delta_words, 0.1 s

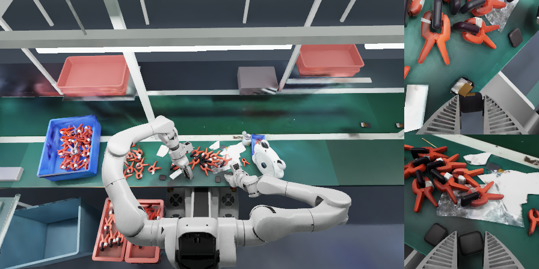R 148 1319 456, -21 86 46, 90 -1 43, 41. L -100 1305 445, 25 90 -36, 71 -43 -56, 36. Camera 1367, -1 87 49, 100 1 0

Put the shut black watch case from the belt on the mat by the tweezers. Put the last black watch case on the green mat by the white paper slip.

R left 1 down 14 near 7 tipnear 1 close 3 L left 2 down 13 near 10 tipnear 1 close 3
